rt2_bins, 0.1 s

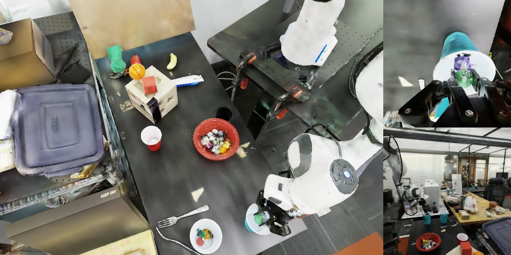R 531 301 112, 29 -12 -95, 35 94 -1, 29. Camera 766 242 945, -31 -34 -89, -74 68 0

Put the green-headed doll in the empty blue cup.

0 128 128 126 128 128 128 255
